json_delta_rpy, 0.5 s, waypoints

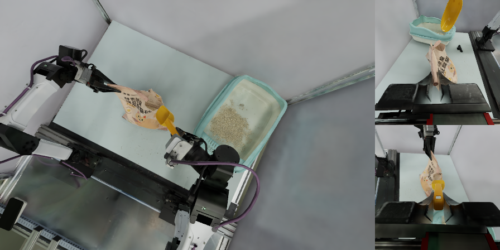R 327 -130 399, 28 92 -28, 95 -22 24, 21. L 392 189 250, 18 -97 -14, -98 -18 -1, 12. Camera 313 -176 907, 11 4 -99, 44 -90 1

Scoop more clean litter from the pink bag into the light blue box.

{"right": {"position": {"x": 23.3, "y": 11.5, "z": -8.0}, "rotation": {"roll": 1.7, "pitch": 12.7, "yaw": -10.8}, "grip": 0.00}, "left": {"position": {"x": 75.3, "y": 28.1, "z": -28.0}, "rotation": {"roll": -6.2, "pitch": 20.5, "yaw": 0.8}, "grip": 0.00}}
